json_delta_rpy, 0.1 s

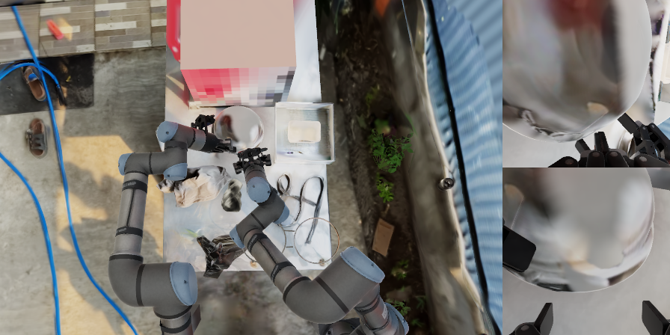R 748 -89 32, 54 2 -84, 12 -99 6, 87. L 775 -22 89, -12 -69 -72, -1 -72 69, 0. Camera 465 -54 1468, 16 -2 -99, -11 -99 0

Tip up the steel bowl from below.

{}
